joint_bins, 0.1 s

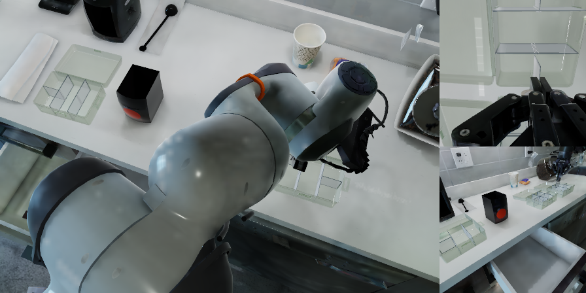R joints -33 1 -4 -130 10 130 -121, 420 -295 105, 6 11 -99, -97 24 -3, 1. Camera -1 -151 962, 45 4 -89, 9 -100 0

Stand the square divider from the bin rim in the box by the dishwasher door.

128 127 128 127 128 128 128 1
